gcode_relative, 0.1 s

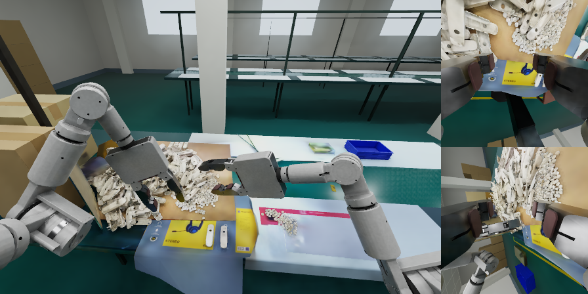R 582 41 163, 43 77 -47, -23 -40 -88, 101. L 532 204 85, 2 -28 -96, 14 -95 28, 101. Base. Camera 57 -1 662, 83 0 -55, 0 -100 0

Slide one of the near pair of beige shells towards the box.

T2 G91 G1 X4.6 Y15.7 Z0.0 A-0.1 B-0.5 C1.1 S101.1
M100 (base) 0.0 0.0 0.2
